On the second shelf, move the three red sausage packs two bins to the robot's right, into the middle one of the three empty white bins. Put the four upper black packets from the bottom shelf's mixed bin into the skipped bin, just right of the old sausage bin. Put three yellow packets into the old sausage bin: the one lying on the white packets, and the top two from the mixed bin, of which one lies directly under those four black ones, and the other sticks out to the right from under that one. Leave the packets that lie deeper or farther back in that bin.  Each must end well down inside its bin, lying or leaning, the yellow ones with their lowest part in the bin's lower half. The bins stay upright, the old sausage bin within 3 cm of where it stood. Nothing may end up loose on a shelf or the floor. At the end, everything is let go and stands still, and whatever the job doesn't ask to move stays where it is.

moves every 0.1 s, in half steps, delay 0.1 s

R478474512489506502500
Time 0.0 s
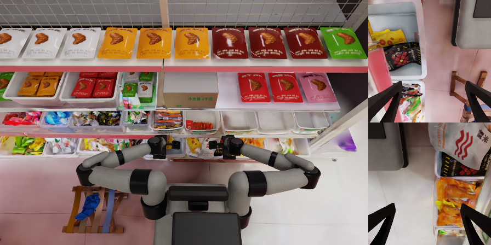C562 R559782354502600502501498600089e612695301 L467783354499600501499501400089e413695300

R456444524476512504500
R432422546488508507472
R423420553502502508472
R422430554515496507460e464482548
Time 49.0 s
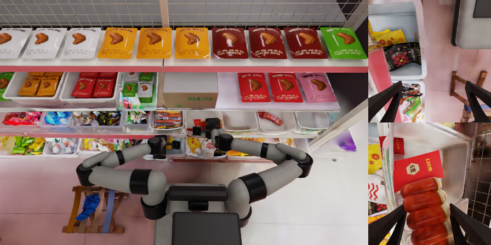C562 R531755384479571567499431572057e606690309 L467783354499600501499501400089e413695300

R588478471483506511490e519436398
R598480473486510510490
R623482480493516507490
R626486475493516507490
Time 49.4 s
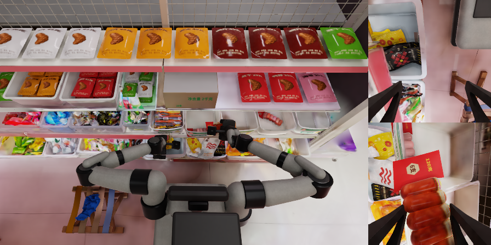C562 R550752378476577560507440580057e610678288 L467783354499600501499501400089e413695300

R633486475497516505490
R636480481502516501490
R635482483505516496490
R631484485507514493490
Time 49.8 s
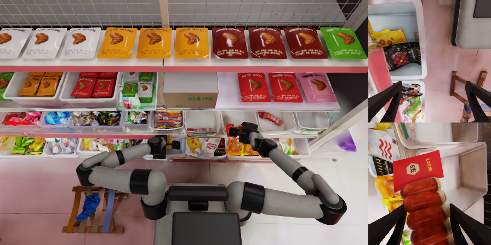C562 R578751373482578560518443580057e610673269 L467783354499600501499501400089e413695300

R623488487508510491490
R619490489508510491490
R608492496508508488490
R597494501509506487490
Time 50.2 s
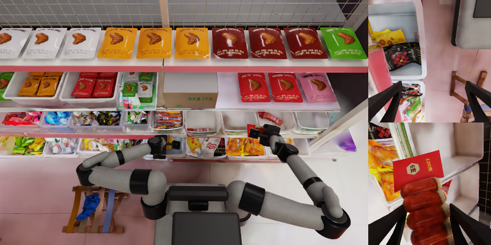C562 R605750370494576564520438576057e608672261 L467783354499600501499501400089e413695300

R583492516513500487490
R577488528515498488490
R562492540515494488490
R538496551515490488490
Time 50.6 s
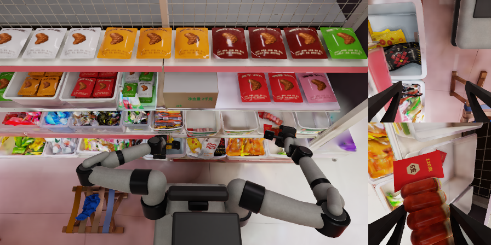C562 R624751371503573568517432572057e609672262 L467783354499600501499501400089e413695300

R518506557513488492490
R510510559513486494490
R497516556511486498490
R491522554508486498490
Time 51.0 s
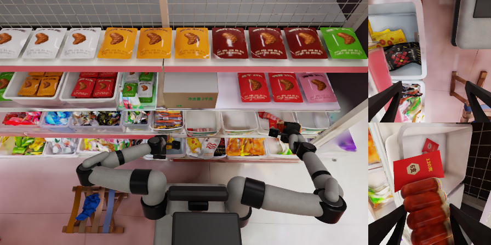C562 R633753379505568573507426567057e611675271 L467783354499600501499501400089e413695300

R485524552506486502490
R483524551506488502490
R484524547503490502490
R484524547501492506490
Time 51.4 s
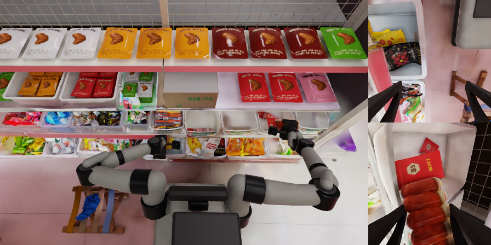C562 R635760388502566575501425566057e613681282 L467783354499600501499501400089e413695300

R485522550497494508490
R485524550493496510490
R482522550487498513490
R481520552483500515490
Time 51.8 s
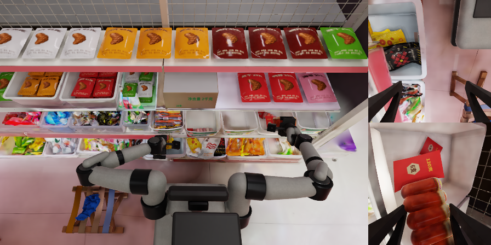C562 R636766395499570572501428570057e614686290 L467783354499600501499501400089e413695300

R479508536492500512490
R477498521500498507490
R481492511504498505490
R483490511504498505490
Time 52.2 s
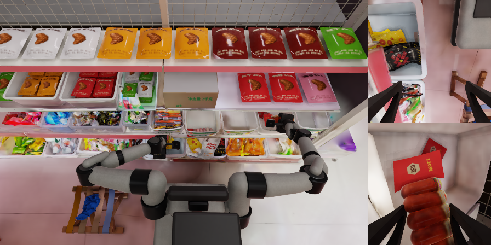C562 R636770399497575566505434575057e614690295 L467783354499600501499501400089e413695300

R483490511504496505490
R482488510504496505490
R486488510
R493492507
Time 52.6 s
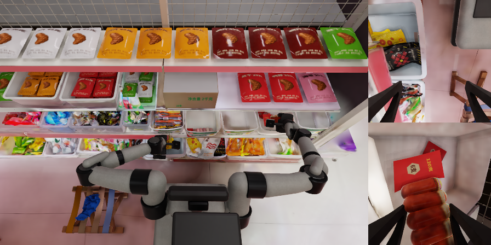C562 R635769400496574567505434575056e614690295 L467783354499600501499501400089e413695300

R494496506
R493498503
R496498502
hold
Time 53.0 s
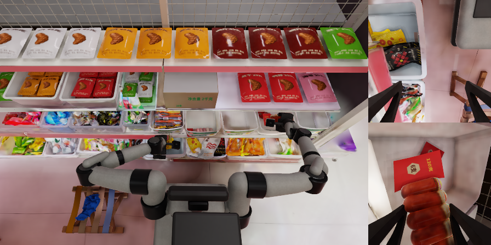C562 R634769400495574567505433574056e614690295 L467783354499600501499501400089e413695300

hold
R503512514489506510490
R508524529477512516490
R506536530473516523490
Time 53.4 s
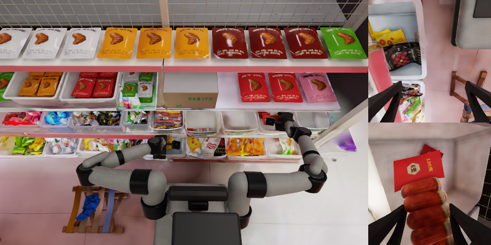C562 R634769402493576565510436576056e613691297 L467783354499600501499501400089e413695300

R502544523474516526490
R501536506483510515490
R498534499486508515490
R500530500485510516490
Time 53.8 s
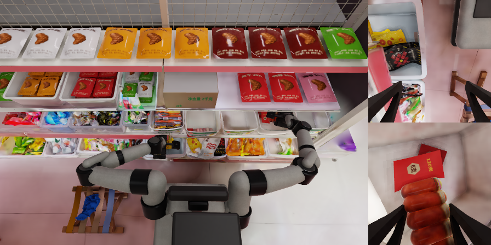C562 R634775407487583555525449583056e612698305 L467783354499600501499501400089e413695300

R501530503484512518490
R497522501491506511490
R498518496492506509490
R502516494492506509490
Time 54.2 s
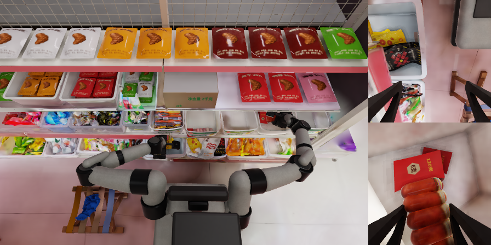C562 R633778408481585550534458584056e610701308 L467783354499600501499501400089e413695300

R503516495492506509490
R502518494492506509490
R498520492491506511490
R500518493492506509490
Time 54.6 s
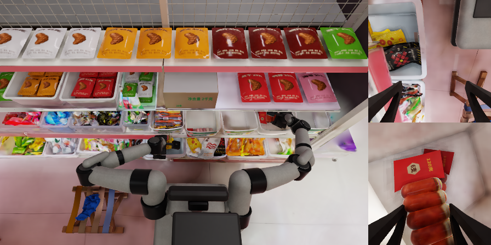C562 R633780408477585547539463585056e610703310 L467783354499600501499501400089e413695300

R503516495491504506490
R503512495493504503490
R503508495
R503506495
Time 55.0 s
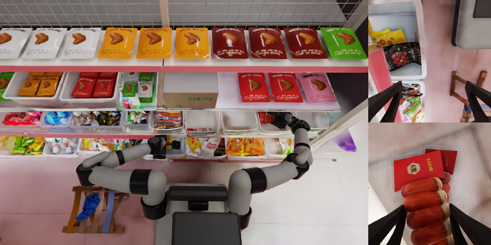C562 R633782408475586545542468585056e609704311 L467783354499600501499501400089e413695300

R503506495
R504506493
R501504496
R501504496
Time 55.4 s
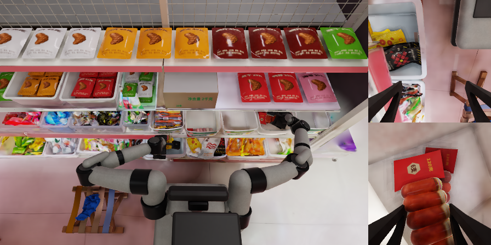C562 R633782407476586545543468585056e609704311 L467783354499600501499501400089e413695300

hold
hold
hold
R500502500500500500514
R500502500500498500514
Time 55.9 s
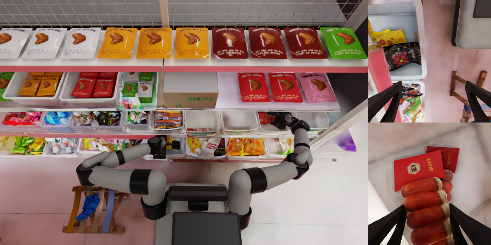C562 R633783407476586544543468585056e609705311 L467783354499600501499501400089e413695300

R500500500500500500513
hold
hold
hold
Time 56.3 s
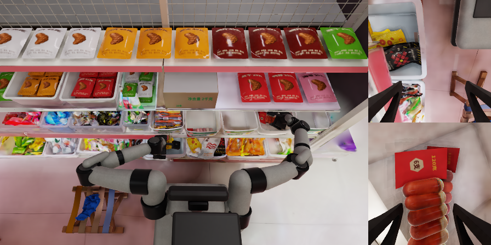C562 R633783407476586544543469585068e609704311 L467783354499600501499501400089e413695300

hold
R505480508510500488500
R507460514521500475500
R512450500522492469500
R521446483520488465500
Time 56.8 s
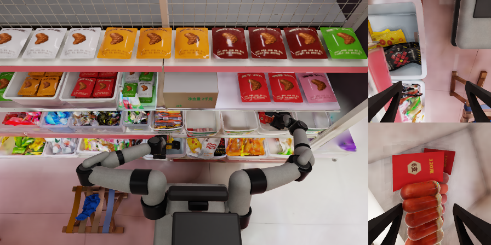C562 R632780408483584551538458582068e610701308 L467783354499600501499501400089e413695300

R524454459517484466486
R515460448516482468486
R505460441515484474468
R497460438514488478478
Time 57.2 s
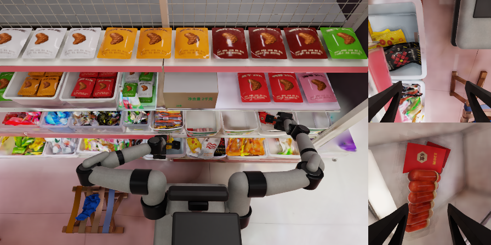C562 R634773400495580559518443580048e613691297 L467783354499600501499501400089e413695300

R492450440513494484470
R489442440512500489484
R478432443509504497477
R467430440504504501488
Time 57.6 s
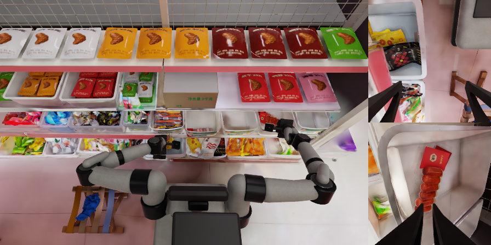C562 R630765388499576564509436576007e613682284 L467783354499600501499501400089e413695300

R435446446499500509500
R410466451496498514500
R386492462494492517500
R373506472492488519500
